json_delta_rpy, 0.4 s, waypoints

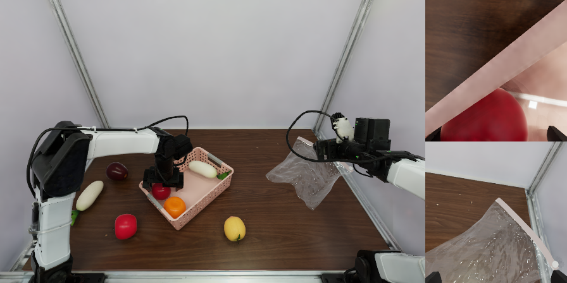R 362 -401 207, 87 -2 -49, 6 -99 15, 95. L 300 182 47, 9 17 -98, 11 -98 -16, 89. Camera -173 1 651, 78 0 -63, 0 -100 0

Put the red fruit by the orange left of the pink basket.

{"right": {"position": {"x": 0.0, "y": 0.0, "z": 0.1}, "rotation": {"roll": 0.0, "pitch": -0.1, "yaw": 0.0}}, "left": {"position": {"x": 0.1, "y": 5.9, "z": -5.9}, "rotation": {"roll": -0.3, "pitch": 0.0, "yaw": -0.5}, "grip": 0.95}}
